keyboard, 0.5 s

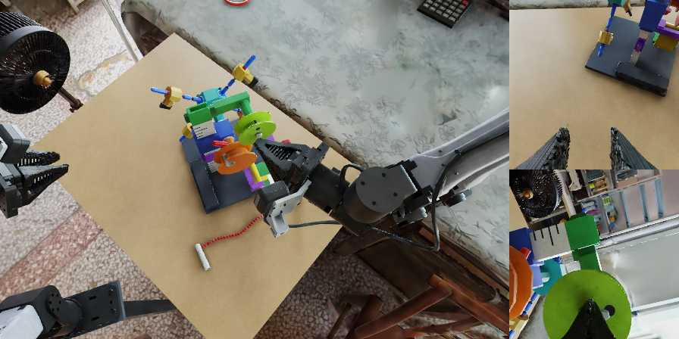R 3 450 219, -79 -1 62, 20 -95 23, 0. L -334 469 198, 57 61 55, 70 0 -72, 29. Camera 709, -2 93 37, 100 2 0

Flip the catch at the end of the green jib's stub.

R> a2 r9 w6 q1
